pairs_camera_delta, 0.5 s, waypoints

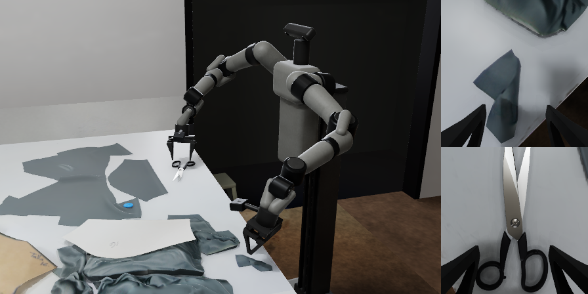R -158 43 2080, -3 100 8, -100 -3 4, 68. L 100 278 1446, -25 84 47, 55 -28 79, 60. Base. Camera 806, 0 -94 -34

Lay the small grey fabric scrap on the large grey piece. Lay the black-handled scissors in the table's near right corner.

R: position x=+1 y=+1 z=+2 rotation rx=+0.1 ry=+0.0 rz=-0.2 | L: position x=+8 y=+8 z=-10 rotation rx=-0.1 ry=+0.5 rz=-0.7 grip=-1 | base forward=+0 left=+0 turn_left=+0.0
